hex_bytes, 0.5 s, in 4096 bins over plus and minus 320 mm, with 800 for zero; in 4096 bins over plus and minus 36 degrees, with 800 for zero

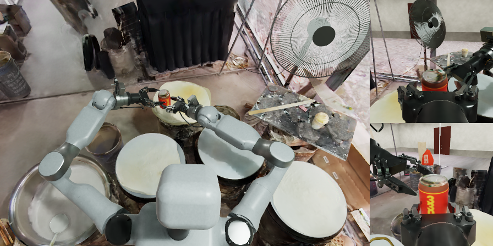R -117 970 788, -74 34 58, 62 1 78, 63. L -131 919 782, 86 34 37, 39 0 -92, 87. Camera 2014, -1 83 55, 100 1 0

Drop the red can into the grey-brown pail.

8277C18157FC802807C00800800800800800800000
